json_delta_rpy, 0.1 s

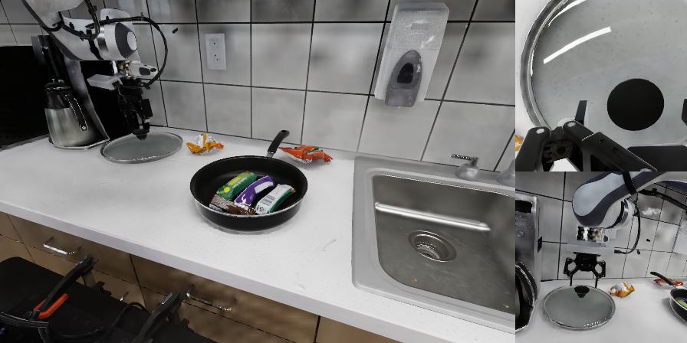R 665 341 81, -2 -1 -100, 25 97 -2, 87. Camera 9 -335 362, 83 30 -47, 34 -94 1

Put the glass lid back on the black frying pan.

{"arm": {"position": {"x": 0.2, "y": 0.5, "z": -3.3}}}
